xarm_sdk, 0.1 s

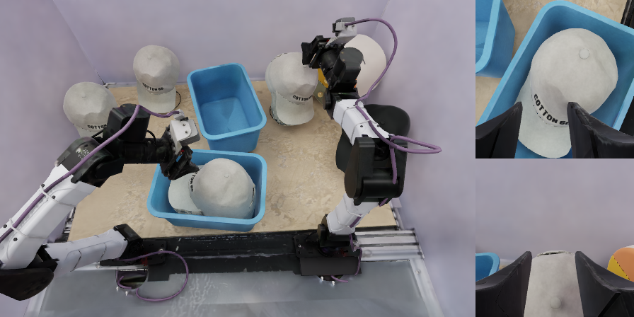R 537 -276 358, 97 20 15, 22 -97 -13, 46. L 169 82 304, 29 -78 -56, -95 -32 -5, 46. Camera -171 -28 893, 50 -1 -87, -4 -100 -1
right.set_servo_cartesian([536.6, -275.9, 357.5, -41.1, -78.7, -126.4])
right.set_gripper_position(432)
left.set_servo_cartesian([169.3, 81.8, 303.9, -175.4, -55.9, -75.4])
left.set_gripper_position(433)

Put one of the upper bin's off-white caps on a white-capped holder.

right.set_servo_cartesian([536.5, -275.9, 357.8, -41.0, -78.7, -126.6])
left.set_servo_cartesian([156.6, 55.4, 320.2, -176.2, -55.9, -90.5])
left.set_gripper_position(436)
